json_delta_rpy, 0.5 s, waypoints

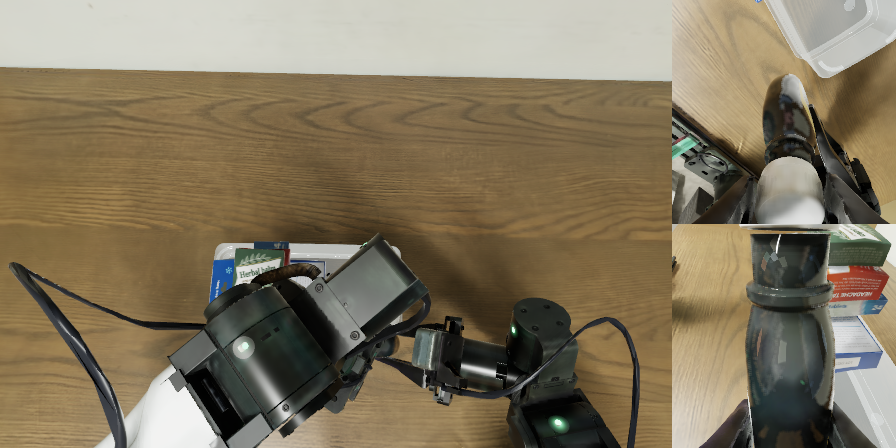R 208 -61 176, 21 94 -29, 97 -17 16, 32. L 201 -22 260, 9 -29 -95, 86 -45 22, 30. Camera 160 4 765, 34 1 -94, 3 -100 0

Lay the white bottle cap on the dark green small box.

{"right": {"position": {"x": 3.7, "y": -2.3, "z": -5.6}, "rotation": {"roll": -1.3, "pitch": 0.9, "yaw": -1.8}, "grip": 0.26}, "left": {"position": {"x": 1.6, "y": 0.8, "z": 8.3}, "rotation": {"roll": -1.3, "pitch": 0.6, "yaw": 2.0}, "grip": 0.24}}
